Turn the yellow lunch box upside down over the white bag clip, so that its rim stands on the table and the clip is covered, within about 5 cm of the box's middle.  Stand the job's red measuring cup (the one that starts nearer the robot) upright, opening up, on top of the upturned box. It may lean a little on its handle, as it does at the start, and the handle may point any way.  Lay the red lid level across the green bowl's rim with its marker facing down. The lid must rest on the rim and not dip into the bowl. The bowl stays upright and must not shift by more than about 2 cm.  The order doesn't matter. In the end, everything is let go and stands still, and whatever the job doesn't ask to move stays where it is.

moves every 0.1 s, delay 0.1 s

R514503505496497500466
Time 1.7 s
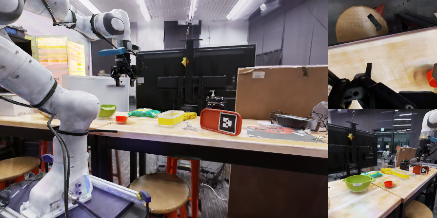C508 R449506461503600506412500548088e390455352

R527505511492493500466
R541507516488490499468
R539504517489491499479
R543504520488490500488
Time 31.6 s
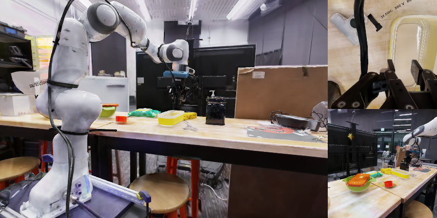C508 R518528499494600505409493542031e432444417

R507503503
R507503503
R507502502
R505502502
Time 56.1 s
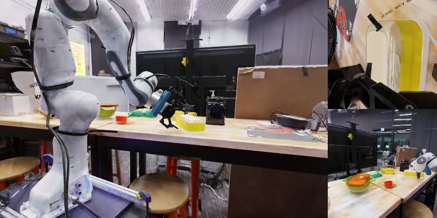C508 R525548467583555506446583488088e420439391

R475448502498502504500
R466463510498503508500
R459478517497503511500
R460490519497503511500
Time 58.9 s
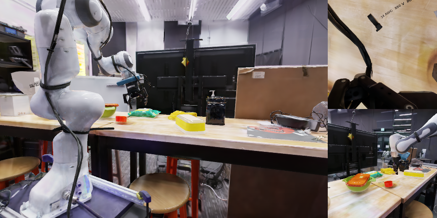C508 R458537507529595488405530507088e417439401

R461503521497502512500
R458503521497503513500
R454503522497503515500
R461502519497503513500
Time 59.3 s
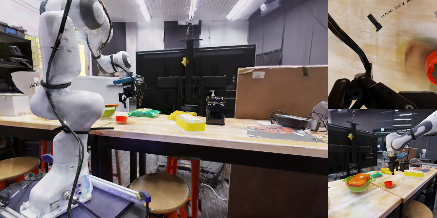C508 R448538512518597487402520509088e417439406

R465502518497503511500
R468502516498502510500
R470502514498502510500
R472502512498502509500
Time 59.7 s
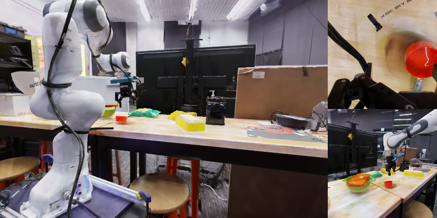C508 R439538516509598485401511512088e417440410

R475501510498502508500
R478501509498502507500
R480500508498502507500
R481500508498502506500
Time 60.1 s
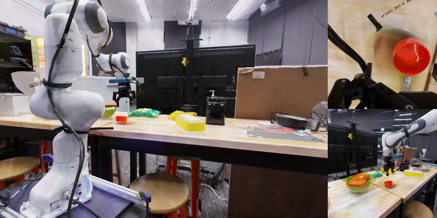C508 R434539518504599485401506513088e417440412

R481500508499502506500
R481501508499502506500
R483501506499501506500
R486501505498501505500
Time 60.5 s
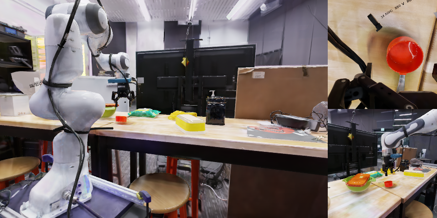C508 R432539519501599485401503514088e417441413

R489500505498501504500
R490500504499501504500
R490500504499501504500
R490500503499501504500
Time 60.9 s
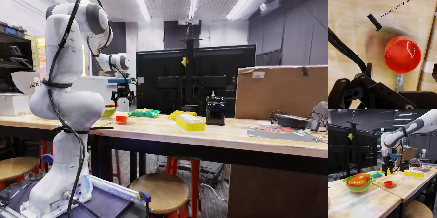C508 R430539519500599485401502515088e417441414

R492500503
R495500503
R499500502
hold
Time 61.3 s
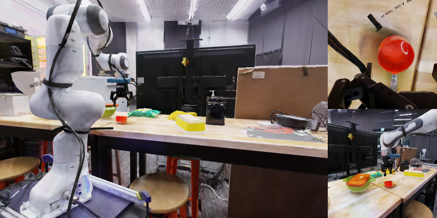C508 R428539520497599484401500515088e416441415

R502500499
hold
hold
hold
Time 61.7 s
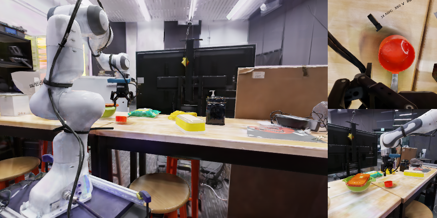C508 R428539521497599483401500516088e417441416

hold
R500514498
R500529497
R500534497
R500543498
R499548497
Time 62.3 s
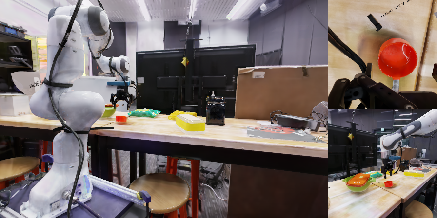C508 R428546519497598481401500516088e417442417

R499541497
R499533497
R500522499503499499500
R500514500503499499500
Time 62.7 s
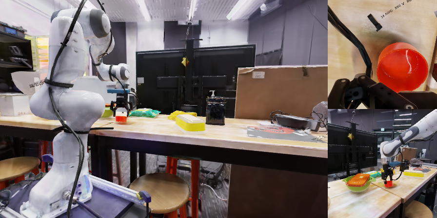C508 R428556518497598481401500516088e417443420

R500508501503499499500
R501505502503499499500
R501504502503499499500
R502504502503499499500
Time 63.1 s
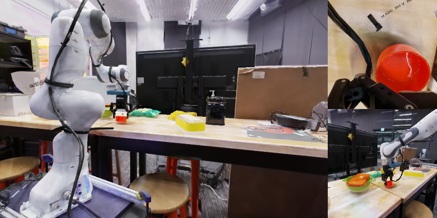C508 R428557517497598481401500516088e417443420

R502504502503499499500
R502504501
R501502500502499500460
R501500499501499500460
